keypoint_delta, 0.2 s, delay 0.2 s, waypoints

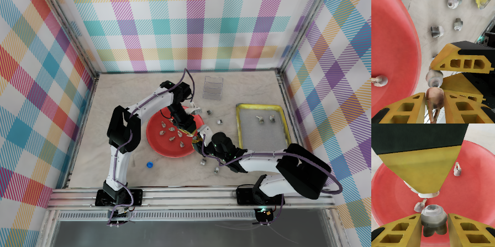R 31 845 405, -66 46 59, 70 8 71, 23. L 6 814 426, 45 79 -41, 61 -61 -51, 17. Camera 946, -2 86 50, 100 2 0

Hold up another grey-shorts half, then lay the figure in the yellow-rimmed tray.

R485467511508478524475475492 L502504497489509508510489490
